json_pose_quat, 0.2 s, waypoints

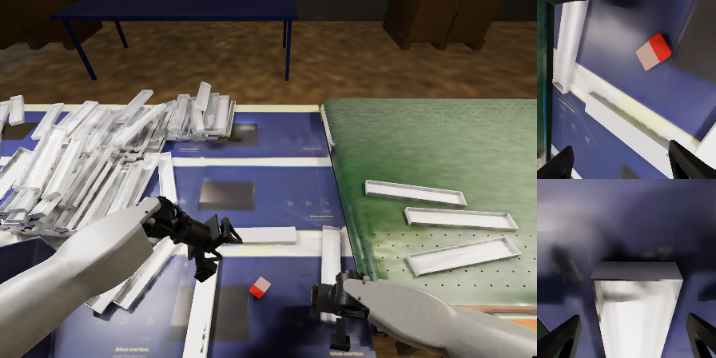R 403 -114 29, 19 -3 -98, 14 99 0, 81. L 495 161 171, 10 -60 -79, -25 75 -61, 71. Base. Camera 156 59 786, 69 0 -73, 0 -100 0
{"right": {"position": [0.403, -0.114, 0.029], "rotation": [0.096, 0.070, 0.993, -0.007], "gripper": 0.081}, "left": {"position": [0.495, 0.161, 0.171], "rotation": [0.005, -0.137, 0.937, -0.323], "gripper": 0.071}, "base": [0.000, 0.000, 0.000]}

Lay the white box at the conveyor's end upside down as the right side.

{"right": {"position": [0.403, -0.114, 0.026], "gripper": 0.077}, "left": {"position": [0.490, 0.159, 0.167], "rotation": [-0.001, -0.135, 0.936, -0.325], "gripper": 0.072}}
